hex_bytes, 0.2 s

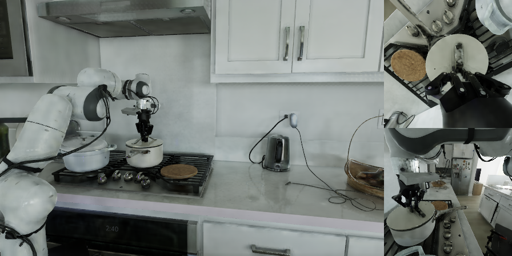R -258 287 1317, 0 100 0, -70 0 72, 20. Camera 470, 0 17 99, 100 0 0

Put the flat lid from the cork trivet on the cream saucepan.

7FC7FA80C8008008007EB
